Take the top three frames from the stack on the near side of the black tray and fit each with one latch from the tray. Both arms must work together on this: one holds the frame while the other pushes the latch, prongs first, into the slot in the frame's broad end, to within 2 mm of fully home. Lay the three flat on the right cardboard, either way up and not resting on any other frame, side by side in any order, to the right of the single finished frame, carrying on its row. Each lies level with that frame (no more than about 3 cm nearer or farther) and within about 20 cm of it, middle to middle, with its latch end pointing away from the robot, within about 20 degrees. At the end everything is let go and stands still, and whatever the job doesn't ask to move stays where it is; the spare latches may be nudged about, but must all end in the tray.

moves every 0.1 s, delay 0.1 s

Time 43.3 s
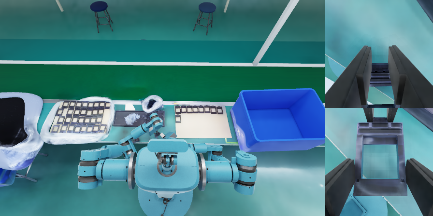C559 R492838379460582541572500569051e593800341 L481839391500600500574500567017e427797352

hold
L500500499
L501501498
L502501498499499499490
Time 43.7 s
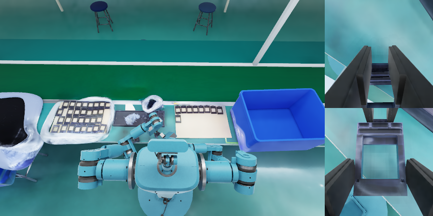C559 R492838379460582541572500569051e593800341 L481839391502600498573500568017e426797353

L502500498e494498504
L501500498e493498505
L500500499
hold
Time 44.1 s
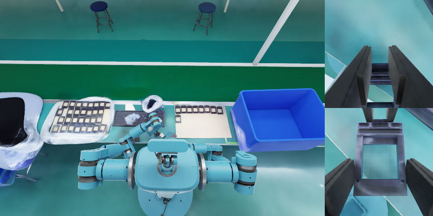C559 R492838378460582541572500570051e593801340 L481840390502600498572500569017e424796354

hold
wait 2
L501500500500501499514
L501500500500501499511
hold
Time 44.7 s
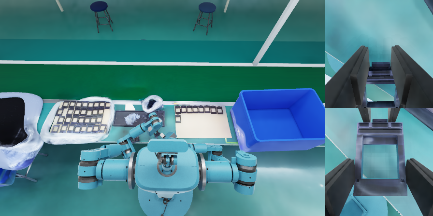C559 R492838379460582541572500569051e593801340 L481840390503600498573499568025e424796354

hold
hold
hold
L498496502500500500522
L495491505500500500522
